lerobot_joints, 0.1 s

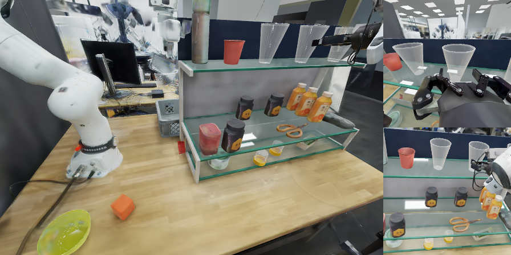R joints -30 1 17 -121 130 150 41, 702 -114 506, 96 18 -20, 18 -98 -1, 89. Camera 180 577 537, 80 -25 -55, -28 -96 3
{"j1.pos": -30.0, "j2.pos": 0.9, "j3.pos": 17.2, "j4.pos": -121.4, "j5.pos": 130.2, "j6.pos": 150.0, "j7.pos": 40.8, "grip.pos": 100}

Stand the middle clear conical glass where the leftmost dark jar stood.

{"j1.pos": -28.3, "j2.pos": 9.5, "j3.pos": 18.0, "j4.pos": -112.3, "j5.pos": 133.9, "j6.pos": 153.1, "j7.pos": 35.7, "grip.pos": 100}
